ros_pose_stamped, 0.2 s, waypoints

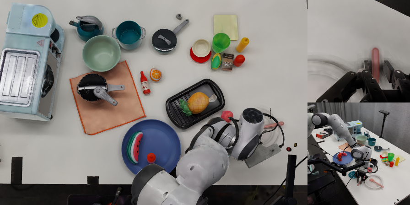R 368 -467 14, -36 -17 -92, -45 89 1, 32. Camera 302 -82 1384, 21 1 -98, 2 -100 0
pose: {position: {x: 0.3681, y: -0.4675, z: 0.0142}, orientation: {x: 0.226, y: -0.953, z: 0.043, w: 0.199}}
gripper: {position: 0.0316}

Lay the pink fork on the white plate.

pose: {position: {x: 0.3681, y: -0.4677, z: 0.0112}, orientation: {x: 0.226, y: -0.953, z: 0.044, w: 0.198}}
gripper: {position: 0.0317}
